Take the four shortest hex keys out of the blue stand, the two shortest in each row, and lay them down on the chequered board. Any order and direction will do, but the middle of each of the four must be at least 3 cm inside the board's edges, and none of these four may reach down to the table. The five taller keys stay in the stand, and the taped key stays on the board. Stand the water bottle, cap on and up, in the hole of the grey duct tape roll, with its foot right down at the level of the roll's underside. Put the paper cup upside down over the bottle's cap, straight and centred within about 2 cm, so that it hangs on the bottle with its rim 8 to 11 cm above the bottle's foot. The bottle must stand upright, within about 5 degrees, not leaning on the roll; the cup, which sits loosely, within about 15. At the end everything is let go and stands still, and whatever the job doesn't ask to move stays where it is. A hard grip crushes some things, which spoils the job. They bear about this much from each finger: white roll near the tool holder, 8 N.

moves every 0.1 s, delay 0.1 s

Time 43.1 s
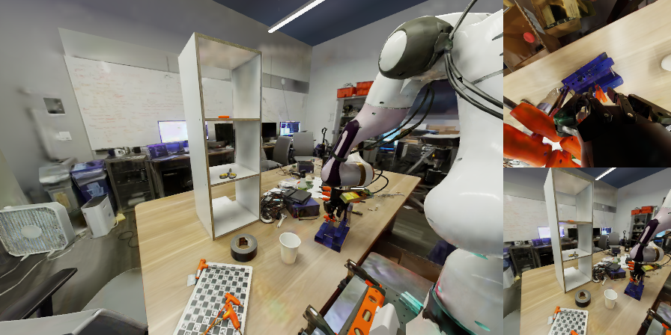C517 R605618425503600508403505475037e600465347

R501501503
hold
R500497499
R500498498
R500498498
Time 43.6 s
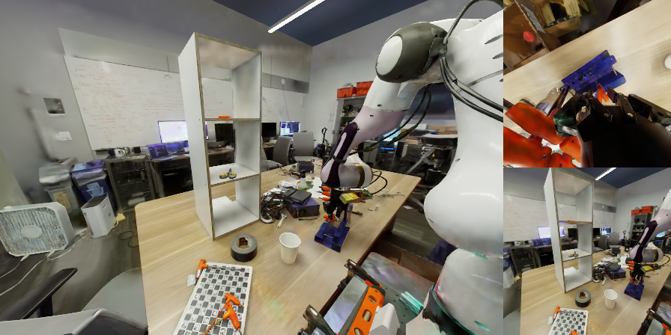C517 R605619427503600508403505475037e600467349

R500498498
R500498498
R500498498
R500498498
R500498498
R499498498
R499498498
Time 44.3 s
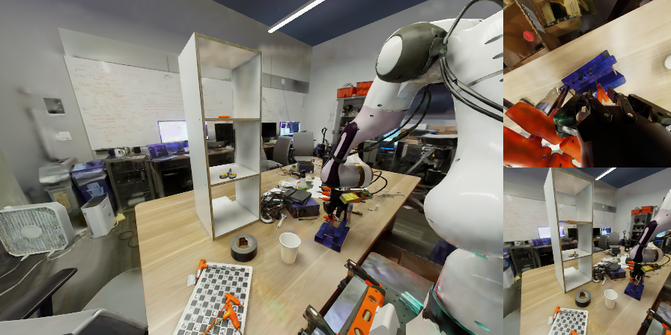C517 R605619427503600508404505474037e600467349

R499498498
R499498498
R499498498
R499498498
R499498498
R499498498499500500462
R499498497499500500462
R499499498499500500462
R499499499500500500475
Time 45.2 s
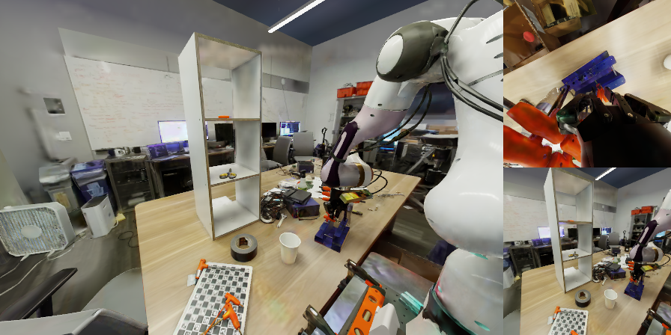C517 R605619427503600508403505474018e600466349

R499500499500500500488
R500501499500500500488
R500501499500500500488
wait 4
R500495496499500500490
R500490492498500500490
R500476492
R500464493
R500453496
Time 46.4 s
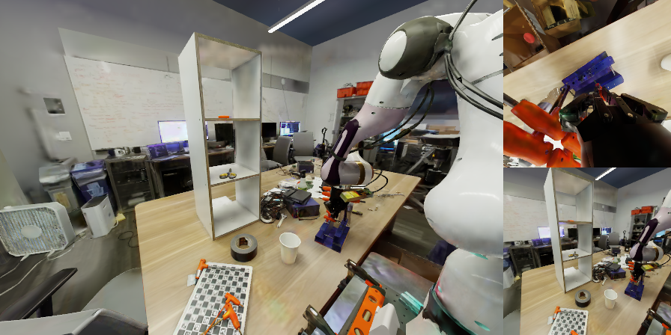C517 R605616426503600507403505474011e600464346

R501446498
R501440499
R501438501
R496434499499502498490
R490431497498505498490
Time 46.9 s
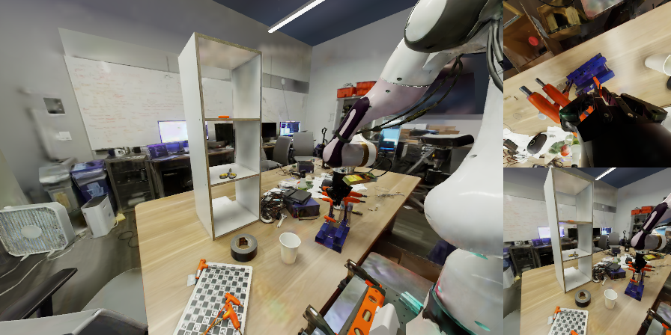C517 R604597425502600505403504474011e600457332

R474436489494513496490
R461442483491520495490
R446459476487526492490
R437474471484530489490
R433491469483533486490
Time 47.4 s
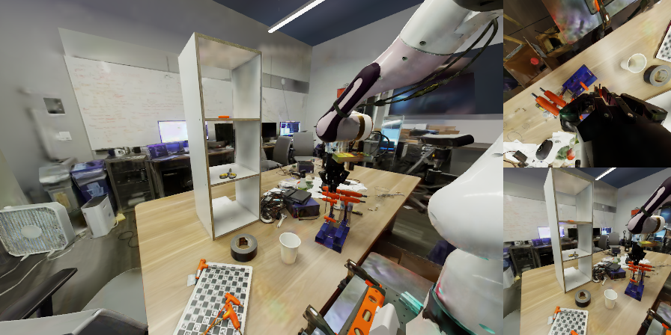C517 R589576414502600491400502493011e598452316

R431502469482534484490
R430510471482534484490
R427517474482535484490
R424523476481535485490
R422527477481535484490
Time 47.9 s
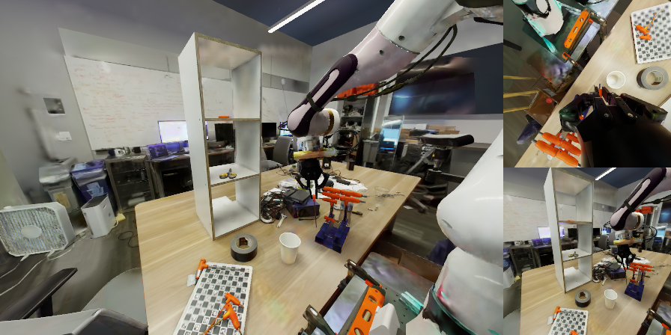C517 R561575393509593465407521530011e592453319

R420530478481534484490
R419532478481534483490
R418534479481533482490
R418536479481533481490
R417538479481533481490
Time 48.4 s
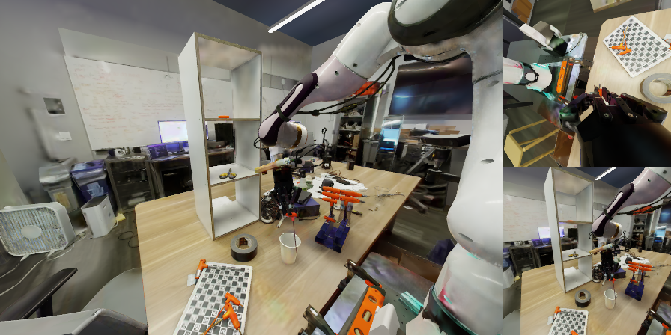C517 R530584376504579439432546556011e582460334

R417540479481532481490
R417542479480532480490
R417544479480532479490
R415547481479532479490
R414550482479532479490
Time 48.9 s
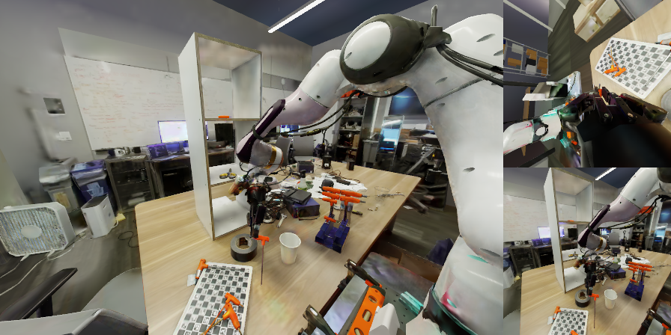C517 R503594362492564424464570562011e570472347

R414557485480531479490
R416564486481530479490
R429570491483526481490
R441574494486521483490
R463572503490514488490
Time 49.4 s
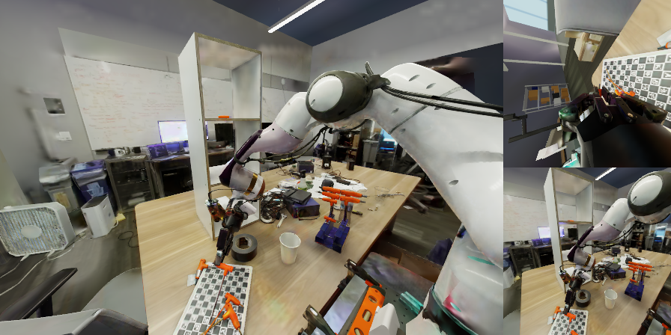C517 R472612349473546415506589546011e556493356

R479569511494508493490
R491560518496505496490
R497553522498503497490
R499542521499502497490
R500534518499501497490
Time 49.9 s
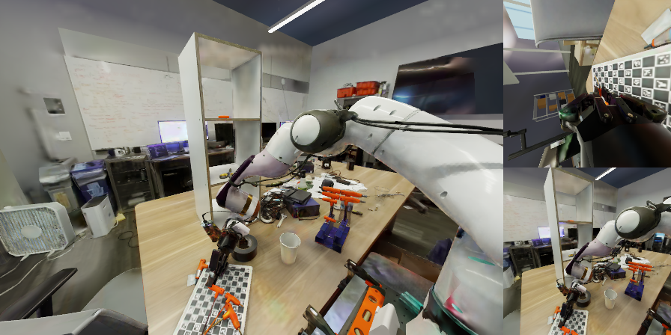C517 R466631348469542414514591539011e550511361

R500525514499501497490
R501520512500502497490
R501519511501502496518
R502519511501502496518
R502519511501502496518
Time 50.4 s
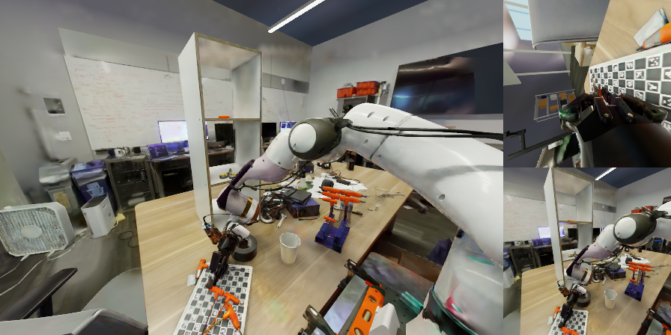C517 R466634349469540414514592538011e550515362

R502519511501502496512
R501516509500501497500
R501512506
R501507504
R500502502
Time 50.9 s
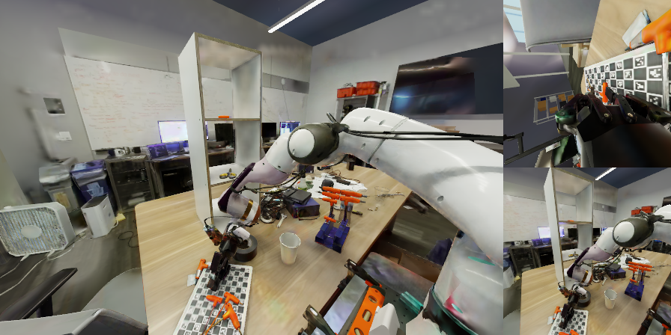C517 R466638352468542415517591538029e550518362

hold
R500497499
R501498498
R501499498
R501499498
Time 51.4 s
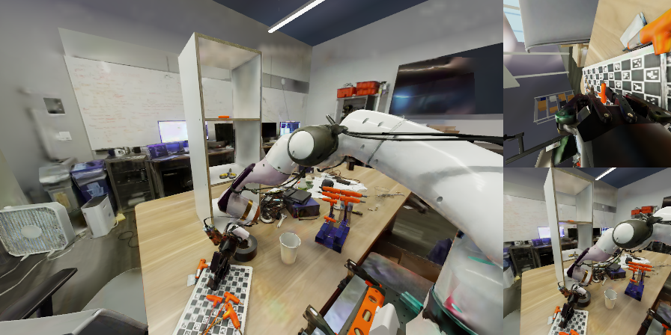C517 R466638352469542415518591538029e550519363

R501500498
R502500498
R502500498
R502500498
R502500498
R502500498
R501500498
R501500498
R501500499
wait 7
R502495504
R504490509501500500500
R512473519505501499508
R519457529508501497509
R534439537515502494508
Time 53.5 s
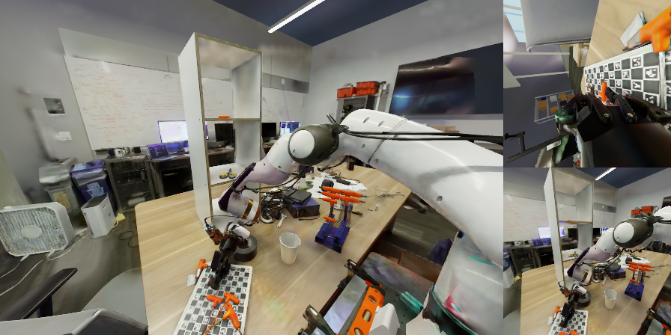C517 R467637354469542415518591538032e551516363

R546427540520502491500
R562427538525504488500
R574432534529505487500
R584444530531507486500
R590454527532508485500
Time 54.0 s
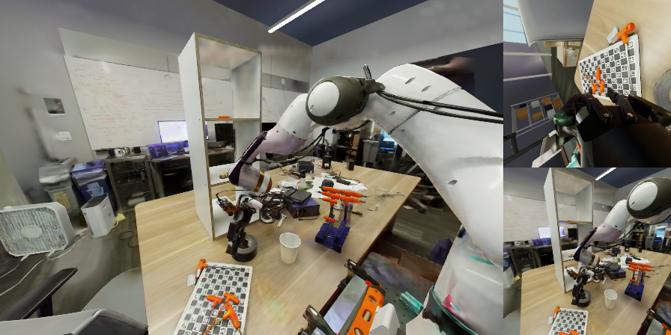C517 R481619369471562427525579557037e558492358

R593464526532508485500
R592470526532508486500
R589476528532509487500
R587480530531509488500
R586485531530509490500
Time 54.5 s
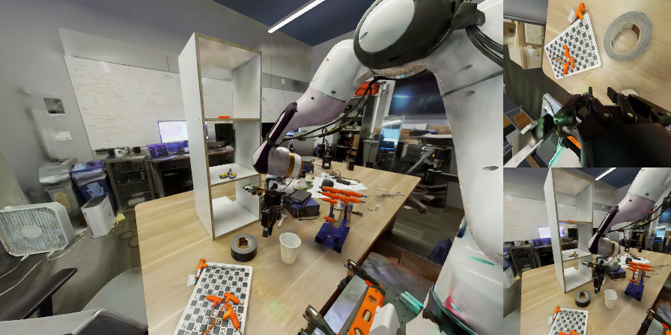C517 R516610383481589459541545580037e572466339

R584488533529510491500
R582493534528510493500
R580496536527510494500
R578499537525510496500
R578500540523510497500
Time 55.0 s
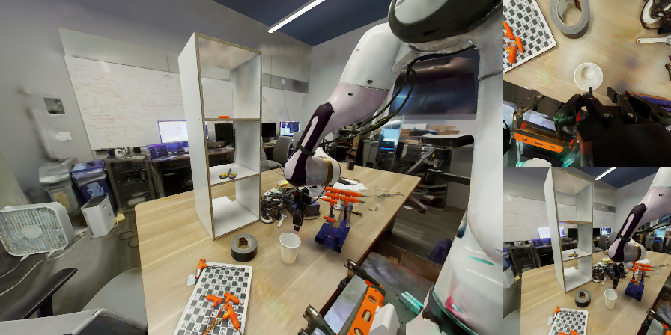C517 R553612398493600500552504585037e583458330

R578499542519510499500
R580500545516508499500
R578499546512508501500
R574499546509508502500
R565496543506508504500
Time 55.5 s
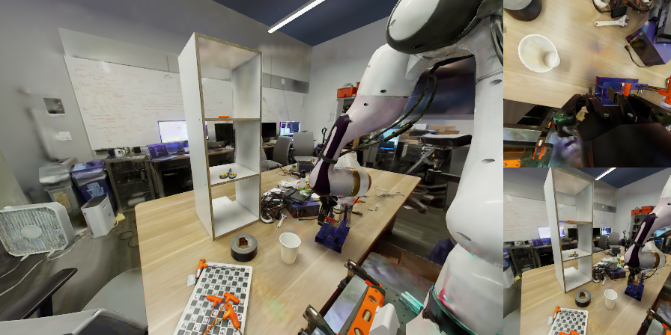C517 R581613410496598521559485579037e589459335

R557493544505507505500
R542493539504506505500
R529494532503505505500
R513496524501503504500
R502497518501502503500
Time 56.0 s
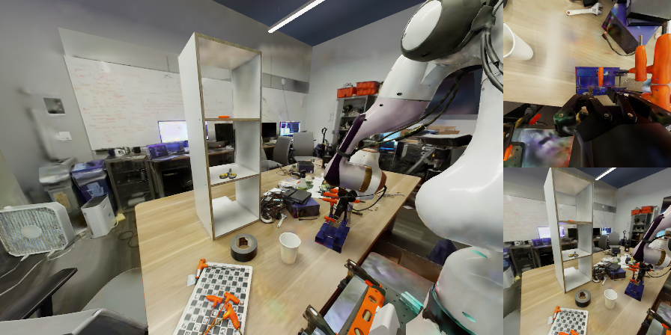C517 R605612420494596526565484574037e604460339

R497497515501502502500
R496497513501502502500
R498497513501502502500
R499496513501503502500
R499497511
